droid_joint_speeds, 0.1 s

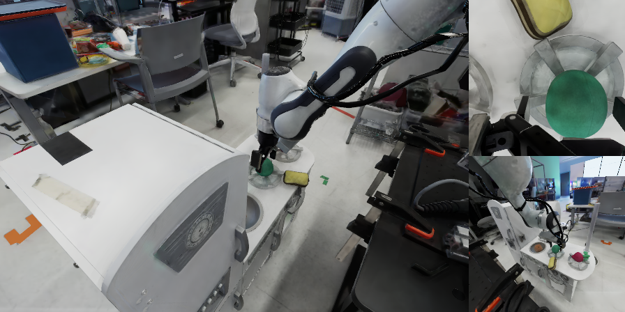R joints -9 84 9 -63 -18 147 8, 684 -18 51, -1 -1 -100, 0 100 -1, 86. Camera 381 525 638, 48 -58 -66, -77 -64 0

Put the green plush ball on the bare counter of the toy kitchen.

[0.01, 0.10, 0.00, 0.13, 0.00, -0.03, -0.01, 0.01]
